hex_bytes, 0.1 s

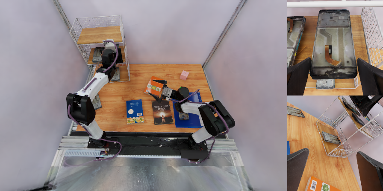R 50 623 433, -96 -17 24, 29 -64 72, 83. L -223 555 664, -12 16 98, 99 3 11, 76. Camera 864, -1 86 51, 100 1 0

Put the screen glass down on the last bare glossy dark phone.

8008008008008008000007E47FF81E80780A7FA446
